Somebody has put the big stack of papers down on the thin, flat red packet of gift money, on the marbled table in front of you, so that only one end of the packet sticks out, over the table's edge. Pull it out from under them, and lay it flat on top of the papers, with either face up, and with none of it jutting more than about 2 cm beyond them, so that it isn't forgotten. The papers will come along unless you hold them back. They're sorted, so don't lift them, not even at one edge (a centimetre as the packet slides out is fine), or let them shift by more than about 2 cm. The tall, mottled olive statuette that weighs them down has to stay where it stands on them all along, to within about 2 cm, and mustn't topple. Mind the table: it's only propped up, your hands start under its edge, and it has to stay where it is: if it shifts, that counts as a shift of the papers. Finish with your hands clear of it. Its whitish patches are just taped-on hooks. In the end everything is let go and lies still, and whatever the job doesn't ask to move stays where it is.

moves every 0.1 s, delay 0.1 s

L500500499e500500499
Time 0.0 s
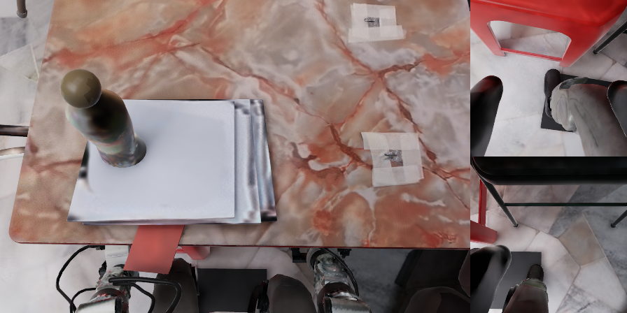C570 R546735287503584555600498498075e542655243 L446744277499591542599495513076e454656243

L499501495500498497500e498501496
L498501489500496494500e497502491
L497501485500494491500e495502485
L497499483501492487500e493502481
L499496482502490484500e492501478
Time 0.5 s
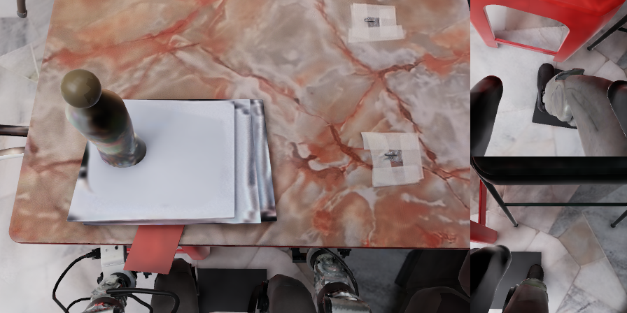C570 R546735287503584555600498498075e542655243 L446744273504591542597487519076e453657238

L499492480504490482500e491500471
L502485483507489479500e489498468
L510478487509489475500e488496468
L516471489511489472500e490494465
L519463493514489470500e491492466
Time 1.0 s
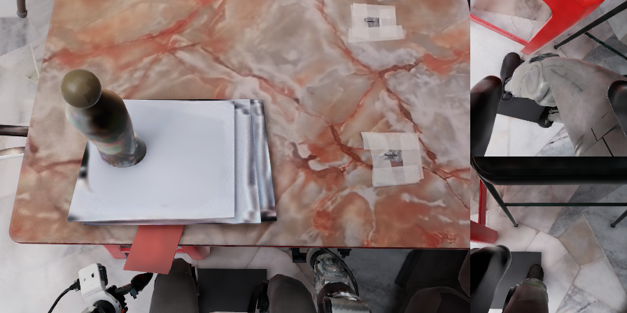C570 R546735287503584555600498498075e542655243 L446740262523583550585457532076e450656226

L518454495516489469500e492489467
L517447495518490468500e492487466
L518440496519490468500e493485468
L515436496519490469500e494483469
L513432498520490469500e495482471
